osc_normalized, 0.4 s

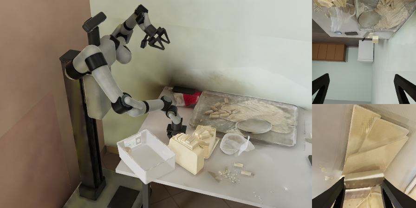R 428 11 31, 2 -7 -100, 98 17 1, 47. L 274 254 478, 78 -1 -63, -1 100 -3, 89. Camera 849 -1448 1317, -29 77 -56, 94 35 0

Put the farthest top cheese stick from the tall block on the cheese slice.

[0.002, -0.002, -0.019, -0.003, -0.002, -0.005, -0.01, 0.000, 0.000, 0.000, 0.000, 0.000, 0.000, -0.98]
